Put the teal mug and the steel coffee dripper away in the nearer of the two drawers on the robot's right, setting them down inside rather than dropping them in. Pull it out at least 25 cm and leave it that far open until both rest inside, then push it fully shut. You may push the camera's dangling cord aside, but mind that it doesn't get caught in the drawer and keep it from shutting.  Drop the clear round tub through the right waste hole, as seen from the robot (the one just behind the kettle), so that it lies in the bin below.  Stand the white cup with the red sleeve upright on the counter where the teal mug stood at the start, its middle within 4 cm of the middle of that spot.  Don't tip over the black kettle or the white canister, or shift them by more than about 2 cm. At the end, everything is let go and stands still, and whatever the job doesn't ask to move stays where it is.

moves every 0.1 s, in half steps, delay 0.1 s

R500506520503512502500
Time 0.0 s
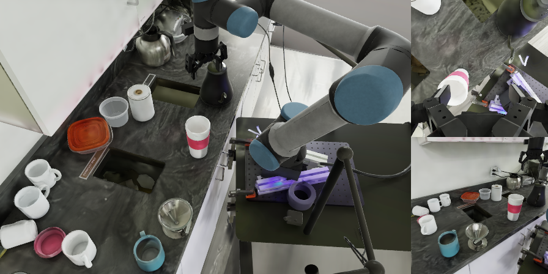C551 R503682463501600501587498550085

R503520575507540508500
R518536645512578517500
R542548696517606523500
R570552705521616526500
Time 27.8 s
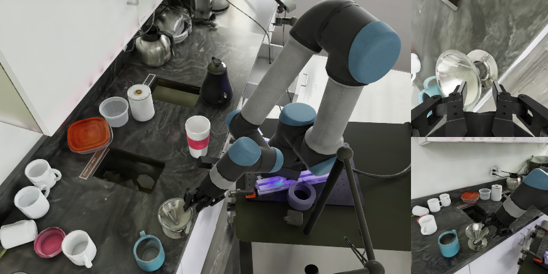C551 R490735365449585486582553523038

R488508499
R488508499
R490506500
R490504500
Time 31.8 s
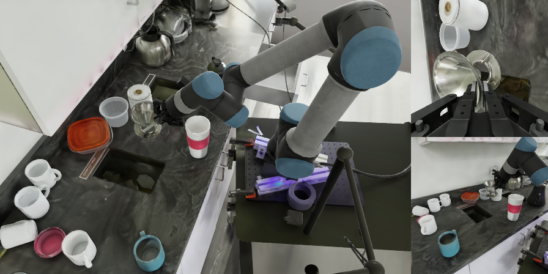C551 R463698452445575536566566464008

R574388743510564510492
R596396717510560510492
R606406684510556507492
R609416651509550504492
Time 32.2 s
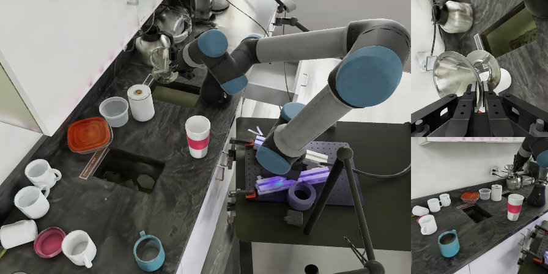C551 R480680490459569559545572447008

R597430617508540503492
R578448582506530502492
R549468548503518502492
R521484521502508501492
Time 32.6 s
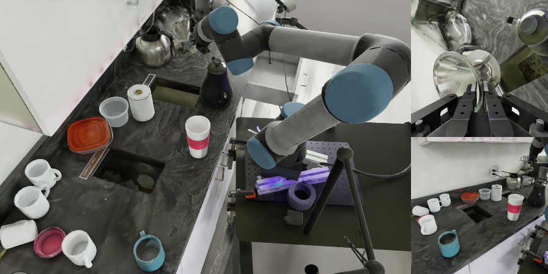C551 R492672504469567567535574443008

R505494506
hold
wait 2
R503506515500504500492
R519532555498514499492
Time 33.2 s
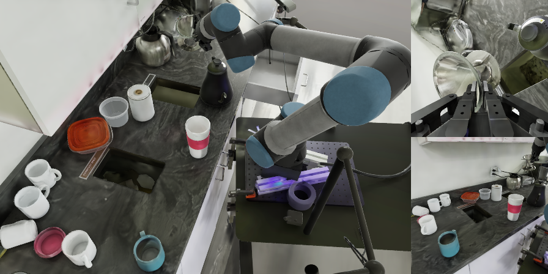C551 R493671505469567568534574443008

R545568612497528498492
R585608663496542495492
R627638690495552494492
R676662692492558494492
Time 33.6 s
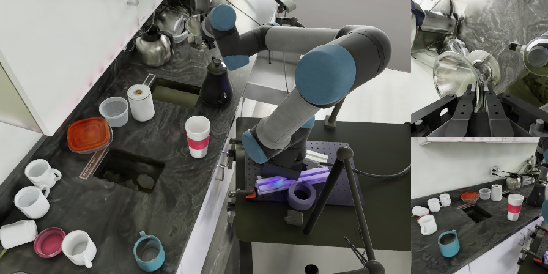C551 R510690534490569572519572434008

R626610621492540497492
R651616602492542497492
R682630588492546497492
R664618575492540497493
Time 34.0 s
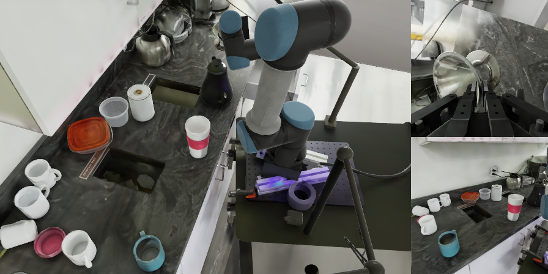C551 R535710553509572569503569428008

R663610547493538500493
R668608527493540500492
R714636520491550498493
R665602498493538500493
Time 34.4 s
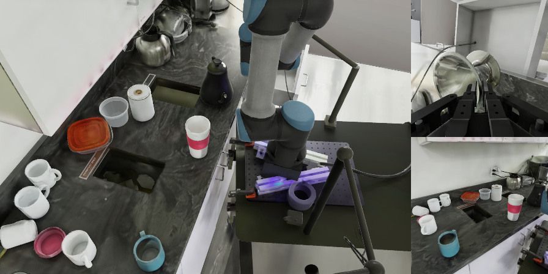C551 R567730560527574561484566427008

R604566489496524499492
R544530491497512500492
R511510496
R501504498
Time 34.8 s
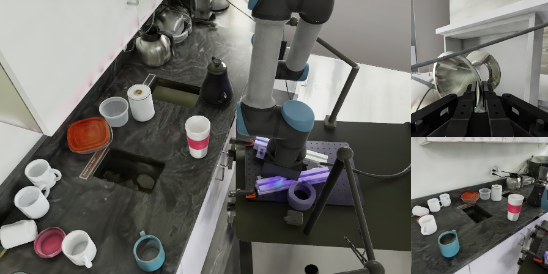C551 R581738559534575556476565427008

hold
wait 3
R503514512499498502492
R516546548495496506492
R535592589490494513492
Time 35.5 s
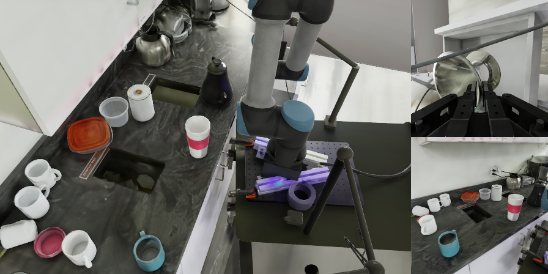C551 R582743564531577555476563426008

R553630616487492517492
R561650612487490520492
R556642591490492520492
R542604557493494515492
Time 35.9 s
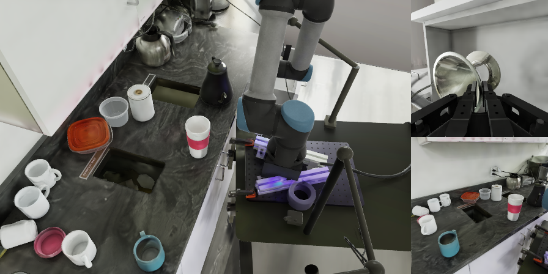C551 R592768582519584551473554421008

R519550525498498506492
R506514505
hold
hold
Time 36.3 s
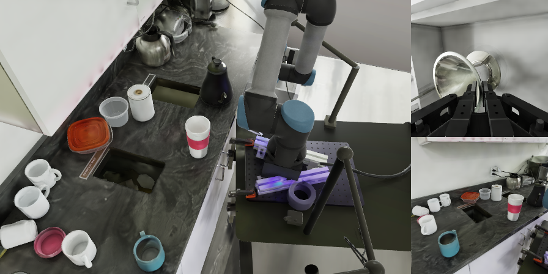C551 R594771584517584551473554420008

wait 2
R497510500
R499516502
R500522503
R499522504
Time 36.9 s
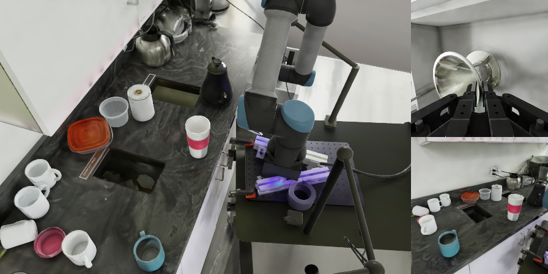C551 R594774584517585551473553420008

R499520504
R499518504
R500512503
R500510503
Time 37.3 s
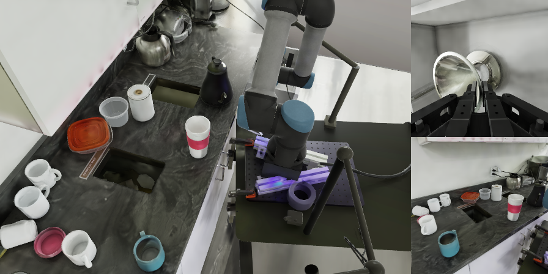C551 R594777585517585551473553420008

R499504502
R500504503
R499500502500500500531
R499500502500500500531
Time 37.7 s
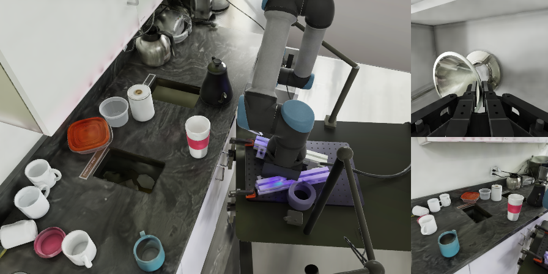C551 R594778585517585550473553420014

R500496500500500500531
R500496500500500500518
R498494499500500500506
R498492496
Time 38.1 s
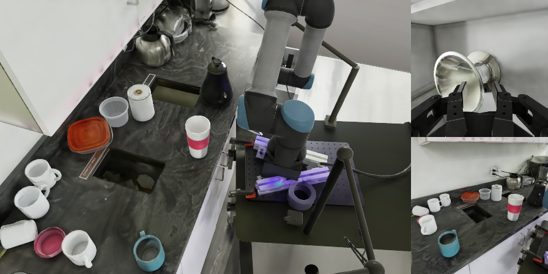C551 R594778585517585550473553420038

R496482492
R494476488
R494472485
R494472485
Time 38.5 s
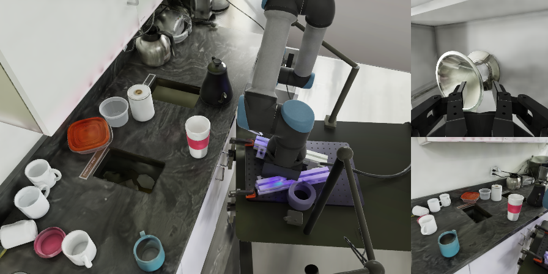C551 R593775583517585550473553420038

R494472485
R494472485
R494480491
R498488496
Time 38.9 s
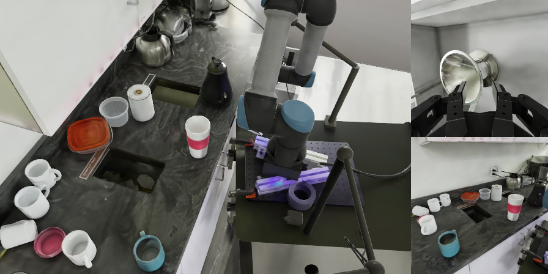C551 R593771581517585550473553420038

R498496499
hold
hold
hold
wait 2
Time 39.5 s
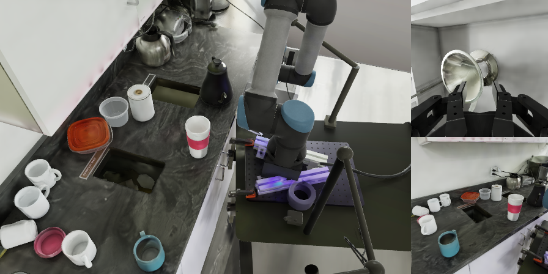C551 R592770580517585550473553420038

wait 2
R491492498500498497500
R471470495499492494500
R440440487500482487500
R407408474502472481500
R380384456502466474500
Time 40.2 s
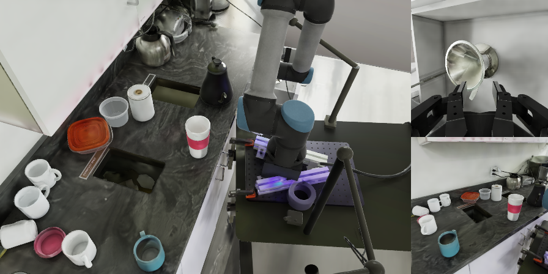C551 R581759577518583553487555418038

R361366434503460470500
R352356410503456467500
R353352383505452464500
R362356362508450463500
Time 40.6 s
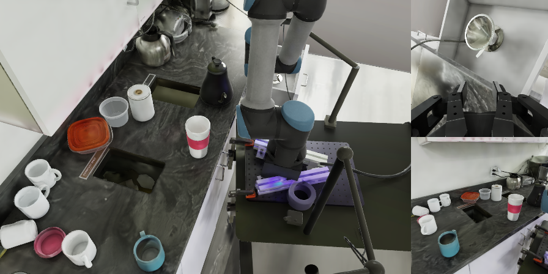C551 R558736563520579559517556419038

R378368344511450463500
R398382334512452464500
R423400331513454467500
R445416338513458470500
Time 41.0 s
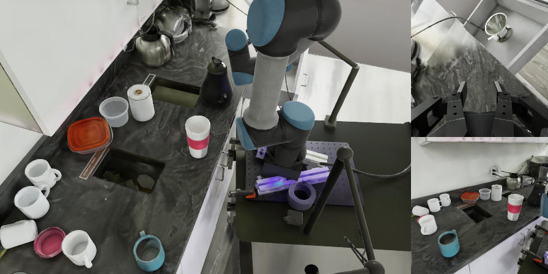C551 R537712530516569571555553436038

R466436351512462471500
R480452371512468474500
R492468396510472480500
R498478423508478486500
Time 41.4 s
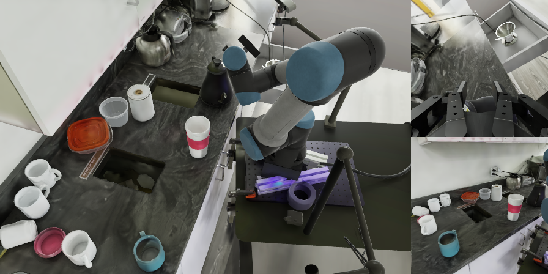C551 R534704510512562578573548451038

R501488453504486491500
R500496480501494496500
R501502496
hold
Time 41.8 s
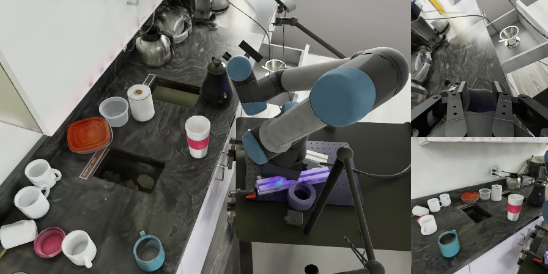C551 R534703504509560580577546457038

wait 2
R493500500500498500500
R472500497500490497500
R443500489496476495500
R410500479493462490500
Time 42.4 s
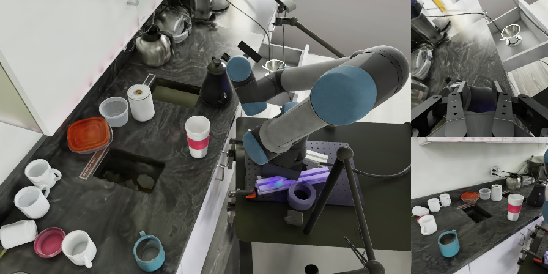C551 R528703502503561579582544463038

R381500465490450487500
R354502447491440483500
R335506422492430481500
R320510393491420478500
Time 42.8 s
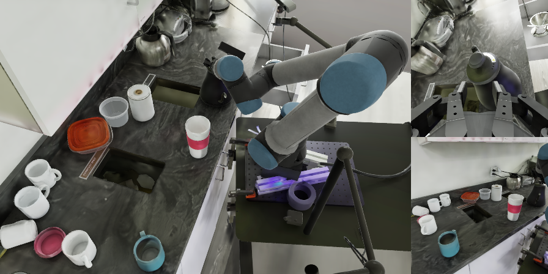C551 R506703494484565574593535489038

R312514361491412478500
R313518330493406477500
R323522294495402476500
R341526263498400476500
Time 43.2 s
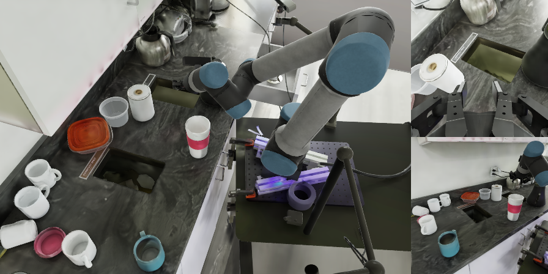C551 R470706460454573550585520548038

R363530234501398476500
R393536215503398477500
R425540199503400480500
R461542196503402482500
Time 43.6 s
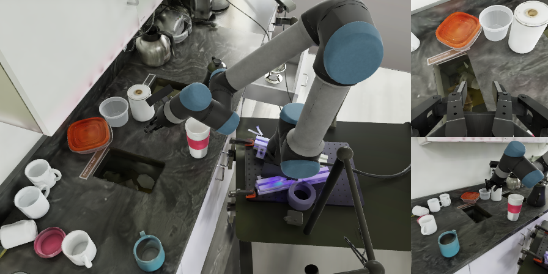C551 R452712416443580522549511587038

R493544200505406486500
R524544214507410488500
R547544234506418489500
R562540263504428491500
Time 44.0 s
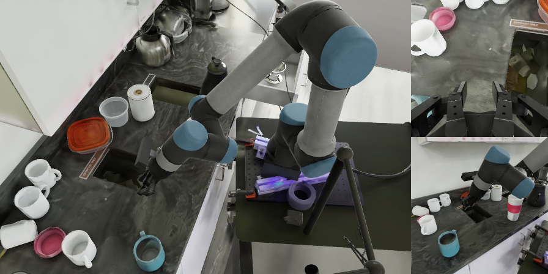C551 R454719364446584492495506600038

R569536298503438492500
R567530337505450494500
R557524380504462495500
R536516427502476497500
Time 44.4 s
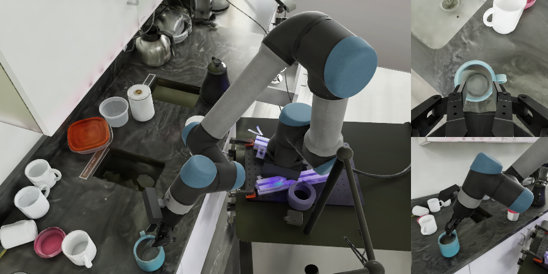C551 R467725332455586477461504592038

R518510466500488500500
R504504488
R501504496
R501504496
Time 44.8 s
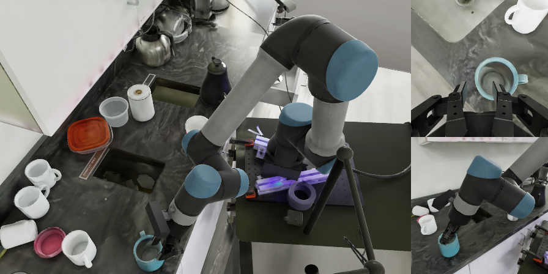C551 R468725330456586476458504591038

R502504497
R502502497
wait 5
R497508498
R494514495
R489522492
R489522492
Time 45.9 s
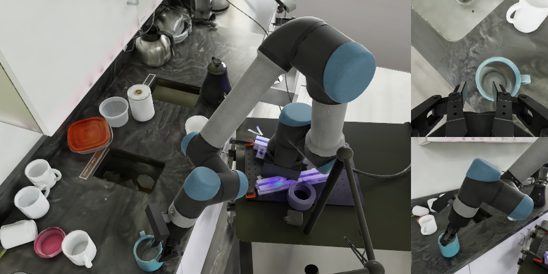C551 R467728329456586476458504591038

R492516494
R494514495
R492514494
R492516494
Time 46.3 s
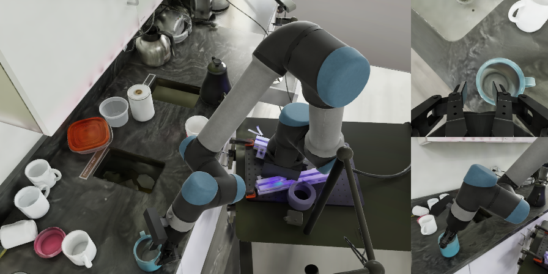C551 R466731327456586476458504591038

R492514494
R494514495
R494514495
R495512496
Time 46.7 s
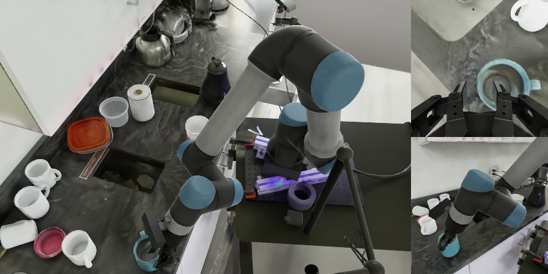C551 R465734326456586475458504591038

R495510496
R495508496
R495508496
R495506496
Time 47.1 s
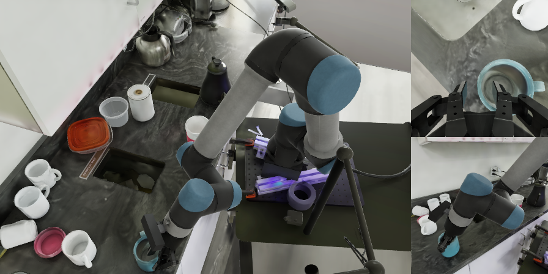C551 R464736326456586475458504591038

R494506498
R496506499
R497504500
R497502500
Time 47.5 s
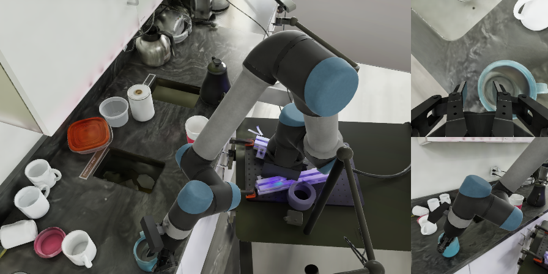C551 R463737325456586475458504590038

R497502500
R497502500500502500462
R499500502500502500462
R500500500500500500463
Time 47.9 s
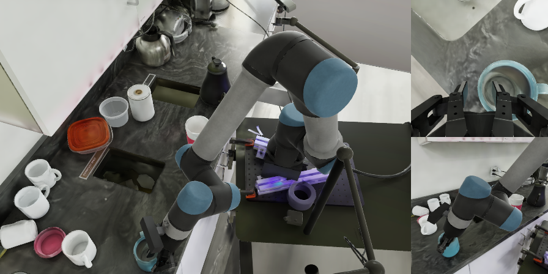C551 R463737325456586476458504591016

R500500500500500500479
R500500500500500500489
R499500502500500500489
R500500500501500498489
